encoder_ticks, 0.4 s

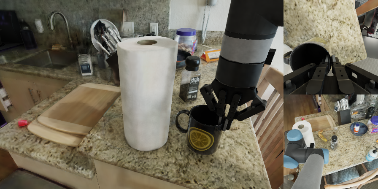R joints -156 -87 123 -126 -90 91, 342 301 120, -1 -1 -100, -91 -41 2, 5. Camera 156 602 384, 76 -38 -52, -46 -89 -2
279,1062,3450,616,1021,3078,5

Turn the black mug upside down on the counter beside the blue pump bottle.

278,1053,3441,628,1020,3078,0
